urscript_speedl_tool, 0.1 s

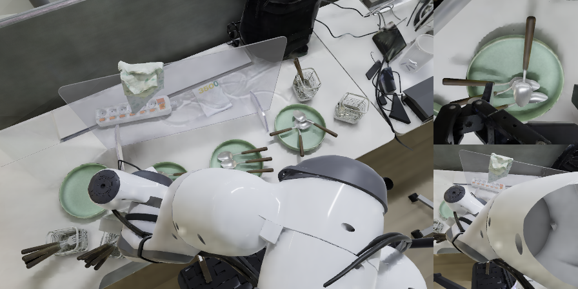R -216 871 168, 2 99 11, -98 0 22, 88. Camera 1039, 0 92 38, 100 0 0

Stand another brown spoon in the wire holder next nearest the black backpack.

speedl(in_tool([0.046, 0.010, 0.059, 0.01, 0.06, 0.02]), a=5)
rq_move(117)
